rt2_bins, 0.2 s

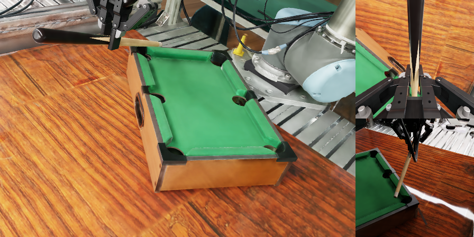R 480 -111 164, 13 3 -99, 22 -98 0, 15. Camera 827 298 441, -66 -45 -61, -68 70 21

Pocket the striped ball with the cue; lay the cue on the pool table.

0 126 136 128 127 131 140 255
